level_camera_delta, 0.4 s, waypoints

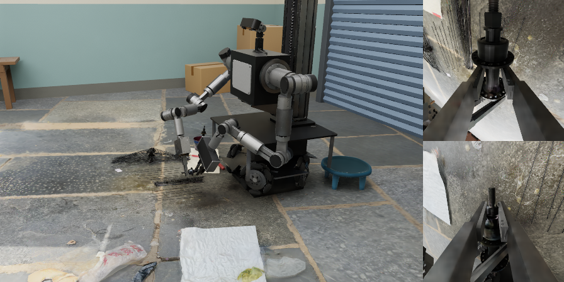R -124 785 1684, 16 91 -39, -29 42 86, 13. L -72 783 1705, -40 84 36, 31 50 -81, 21. Camera 937, 0 34 94, 100 0 0

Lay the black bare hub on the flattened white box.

R501499499500500500487 L500499499500501501514
